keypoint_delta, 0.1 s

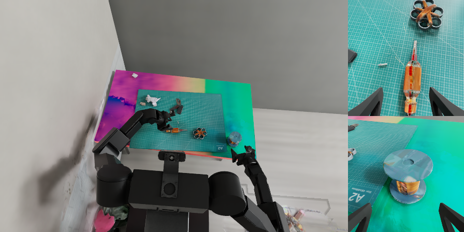R 410 1177 475, -23 38 90, 97 1 24, 84. L 6 1144 618, 65 75 9, 14 0 -99, 56. Camera 1228, 2 86 51, 100 -2 0

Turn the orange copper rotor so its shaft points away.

R500500500495500499504501501 L501505501493502485501502495
